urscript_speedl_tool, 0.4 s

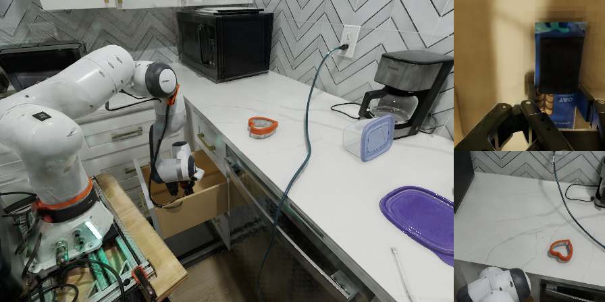R -204 881 813, 3 100 -6, -46 7 88, 46. Camera 418, -1 57 82, 100 2 0

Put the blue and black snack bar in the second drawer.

speedl(in_tool([-0.001, 0.000, -0.001, 0.00, 0.00, -0.02]), a=5)
rq_move(75)
